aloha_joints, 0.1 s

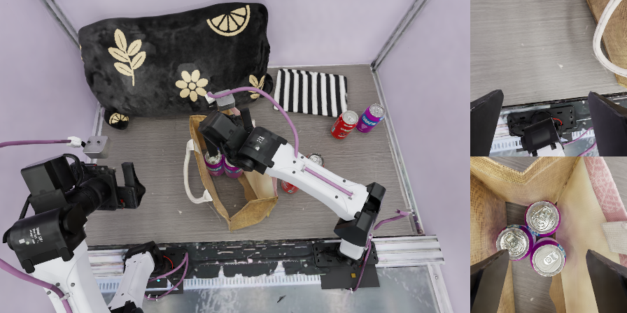R joints 56 111 114 -54 29 29, 325 53 236, 71 18 -68, 27 -96 3, 77. L joints 15 56 87 -85 18 13, 170 307 298, 62 -15 -77, -9 -99 12, 85. Camera -1 36 910, 37 0 -93, -4 -100 -2
[0.256, 0.976, 1.513, -1.480, 0.309, 0.219, 1.00, 0.970, 1.936, 1.993, -0.942, 0.511, 0.507, 0.89]

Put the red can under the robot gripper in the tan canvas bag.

[0.256, 0.976, 1.513, -1.480, 0.309, 0.219, 1.00, 0.802, 1.801, 2.046, -1.148, 0.334, 0.390, 0.97]
